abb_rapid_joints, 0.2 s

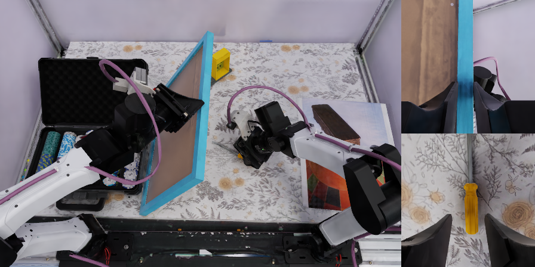R joints 28 86 45 -20 -16 -24, 264 -125 42, 29 47 -83, 83 -55 -2, 43. L joints -47 63 54 -7 -15 -70, 272 30 296, 82 -50 -26, -2 -48 88, 20. Camera -186 -5 929, 51 3 -86, 2 -100 -2
T_ROB_R: MoveAbsJ [27.5,85.9,45.0,-19.8,-16.2,-23.7], vmax, fine, tool0;
T_ROB_R: g_MoveTo 43.0;
T_ROB_L: MoveAbsJ [-47.4,63.3,54.1,-7.1,-15.2,-70.0], vmax, fine, tool0;
T_ROB_L: g_MoveTo 19.8;

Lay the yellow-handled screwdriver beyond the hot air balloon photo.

T_ROB_R: MoveAbsJ [26.9,87.2,43.0,-16.0,-17.5,-26.0], vmax, fine, tool0;
T_ROB_R: g_MoveTo 43.9;
T_ROB_L: g_MoveTo 0.0;
